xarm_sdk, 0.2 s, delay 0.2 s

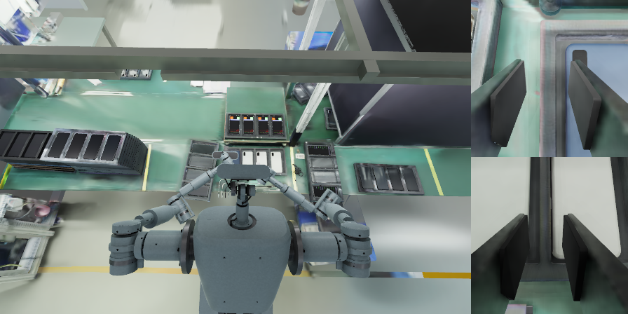R 497 -124 52, 57 -1 -82, -1 -100 1, 27. L 599 79 53, 48 0 -88, -1 -100 0, 35. Camera -21 24 1359, 42 0 -91, 1 -100 1
right.set_servo_cartesian([496.8, -124.2, 52.2, 179.5, -34.7, -0.2])
right.set_gripper_position(260)
left.set_servo_cartesian([598.7, 79.2, 52.6, -179.7, -28.5, -1.0])
left.set_gripper_position(336)

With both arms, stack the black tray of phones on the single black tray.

right.set_servo_cartesian([496.5, -122.6, 33.2, 180.2, -34.9, -0.4])
right.set_gripper_position(264)
left.set_servo_cartesian([599.7, 77.4, 31.9, -179.8, -27.9, -0.4])
left.set_gripper_position(332)
